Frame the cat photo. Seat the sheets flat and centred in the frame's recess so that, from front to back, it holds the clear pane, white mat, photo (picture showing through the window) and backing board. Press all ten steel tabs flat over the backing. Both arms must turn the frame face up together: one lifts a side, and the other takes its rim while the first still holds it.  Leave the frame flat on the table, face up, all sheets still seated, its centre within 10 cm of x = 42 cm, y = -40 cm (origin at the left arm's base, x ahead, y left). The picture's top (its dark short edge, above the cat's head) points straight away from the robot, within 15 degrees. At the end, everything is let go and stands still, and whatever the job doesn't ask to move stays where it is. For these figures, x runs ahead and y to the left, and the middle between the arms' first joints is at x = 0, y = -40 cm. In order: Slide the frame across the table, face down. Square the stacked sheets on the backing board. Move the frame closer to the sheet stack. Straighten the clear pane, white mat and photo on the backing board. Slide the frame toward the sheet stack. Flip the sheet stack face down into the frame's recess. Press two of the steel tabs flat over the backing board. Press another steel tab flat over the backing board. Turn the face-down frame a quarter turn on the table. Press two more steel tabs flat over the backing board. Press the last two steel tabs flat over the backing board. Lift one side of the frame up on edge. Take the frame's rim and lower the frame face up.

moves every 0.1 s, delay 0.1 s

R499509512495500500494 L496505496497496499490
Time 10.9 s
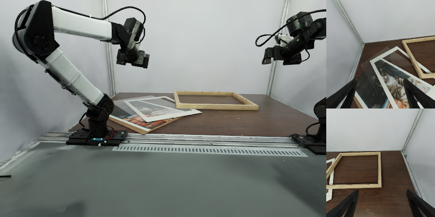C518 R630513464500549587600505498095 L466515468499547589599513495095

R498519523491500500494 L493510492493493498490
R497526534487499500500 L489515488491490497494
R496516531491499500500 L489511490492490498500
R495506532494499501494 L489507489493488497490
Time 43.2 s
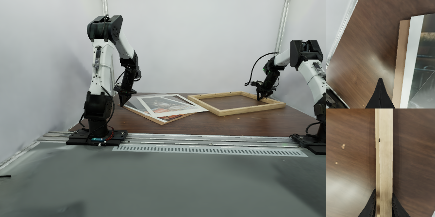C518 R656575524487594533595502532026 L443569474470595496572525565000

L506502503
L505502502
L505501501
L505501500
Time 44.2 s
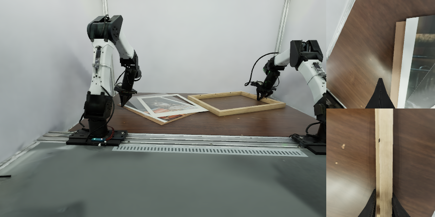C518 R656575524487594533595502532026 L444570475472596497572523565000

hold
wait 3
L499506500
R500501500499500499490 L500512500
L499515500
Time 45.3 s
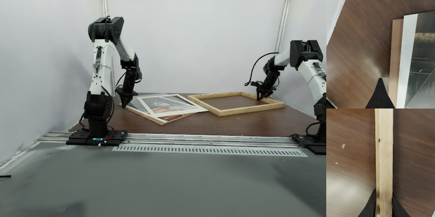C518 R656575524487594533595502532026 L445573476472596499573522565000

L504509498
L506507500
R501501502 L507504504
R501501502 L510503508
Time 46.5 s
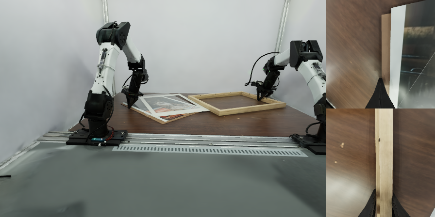C518 R656575523488594531595502532026 L452575483470595497576526560000

L519504522500512498500
L520504523501513498500
L521504523501513498500
L520504521500513498500
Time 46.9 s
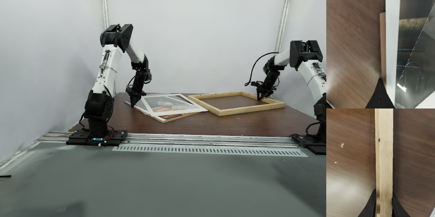C518 R656575524488594532595501532026 L455574487469595499580527554000

L520504521501512497500
L520504519501511497500
L517505514500509496500
L517505514500508496500
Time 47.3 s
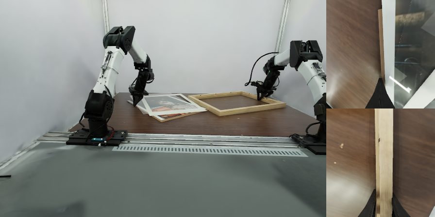C518 R656575524488594532595501532026 L458574491468595501583528548000

L517505513500508496500
L518505514501508496500
L517506513501507496500
L518506513501507496500
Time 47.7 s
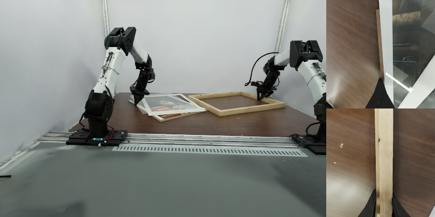C518 R657575524488594532595501532026 L459574493468595501585528544000

L519507514501507495500
L518507513501506495500
L513507509501505496500
L511507507500504497500
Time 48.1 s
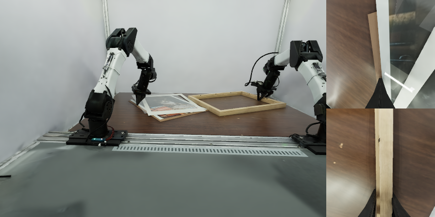C518 R657575524488594532595501532026 L461574495469595503586527542000

L510507506500504497500
L510507506500504497500
L510507505500504497500
L509507505500503497500
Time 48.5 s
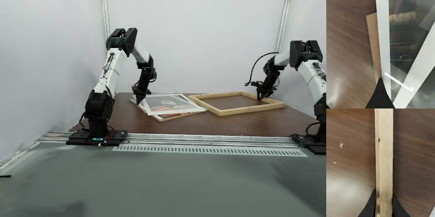C518 R657575524488594532595501532026 L461574496469595503587527541000

L508507504500502497500
L508507503500502497500
L507507502500501497500
L506507502
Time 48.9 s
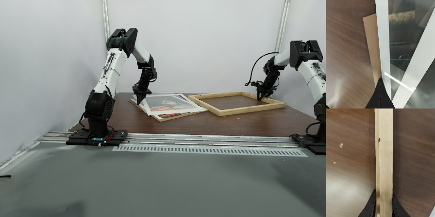C518 R657575524488594532595501532026 L462574496469595504588527540000

L506507502
L506507502
L506507502
L506507501
L506507501
L506507501
L506507501
L506507501
R502501500500501500490 L498501498500500499500
R503500499500502500490 L490495494500500500500
R503500500 L490495494
R504500499500504500490 L485490490
R506501499500505500490 L480486488
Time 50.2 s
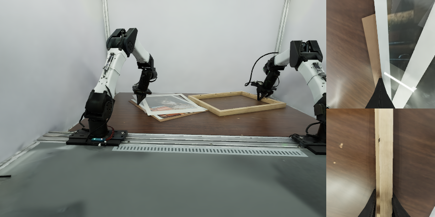C518 R657575524488594532595501532026 L462574496470595505588526538000

R507501498500506500490 L479485487
R508500498500507500490 L479481486499498501514
R509500498500508500490 L478478486499498502512
R510501498500508500490 L477475487499498503510
